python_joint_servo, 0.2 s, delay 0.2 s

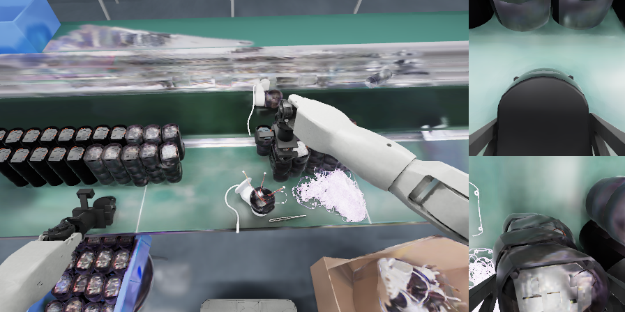R joints -49 -27 67 70 30 -34 79, 643 -109 122, 0 -2 -100, 100 8 0, 89. L joints -21 53 -9 -85 55 16 -2, 456 550 15, 67 2 -74, 3 -100 0, 75. Torso joints -88. Base. Head 0 58. Camera 160 60 834, 54 1 -84, 0 -100 -1
right.servo_j([-0.861, -0.469, 1.164, 1.221, 0.516, -0.591, 1.377])
right.gripper.move(0.089)
left.servo_j([-0.369, 0.934, -0.152, -1.478, 0.964, 0.286, -0.039])
left.gripper.move(0.075)
torso.move(-0.088)
base.move(0.000, 0.000, 0.000)
head.move(0.000, 1.011)

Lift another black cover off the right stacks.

right.servo_j([-0.858, -0.466, 1.161, 1.213, 0.516, -0.587, 1.368])
right.gripper.move(0.069)
left.servo_j([-0.369, 0.934, -0.152, -1.478, 0.965, 0.286, -0.039])
left.gripper.move(0.076)
